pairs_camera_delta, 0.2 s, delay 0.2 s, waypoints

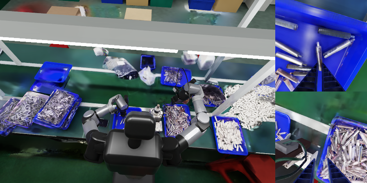R 301 116 1327, -44 44 79, 87 0 49, 26. L -132 221 1448, -3 50 86, -22 -85 49, 10. Camera 1378, 3 -53 -85

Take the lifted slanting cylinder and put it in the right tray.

R: position x=-73 y=-61 z=-16 rotation rx=+2.2 ry=-11.2 rz=+1.1 grip=+1 | L: position x=+19 y=-41 z=-59 rotation rx=+6.3 ry=+6.8 rz=+7.9 grip=-10
